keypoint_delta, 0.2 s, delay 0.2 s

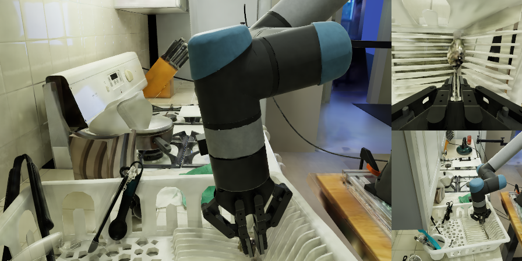R 85 300 388, 21 98 2, 97 -21 12, 11. Camera 365, 0 31 95, 100 0 0

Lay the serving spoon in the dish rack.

R502511500501499501501499501
